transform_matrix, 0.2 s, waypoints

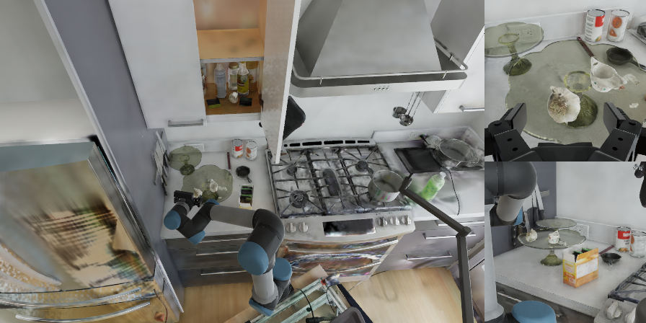R 519 222 210, 67 -55 -50, -64 -77 0, 76. Camera -434 442 1503, 59 -32 -74, -48 -88 0
matrix: 0.387 -0.638 0.666 0.519 -0.324 -0.770 -0.550 0.222 0.863 -0.003 -0.505 0.210; gripper: 0.076

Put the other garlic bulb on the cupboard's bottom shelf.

matrix: 0.387 -0.638 0.666 0.525 -0.322 -0.770 -0.550 0.218 0.864 -0.001 -0.504 0.185
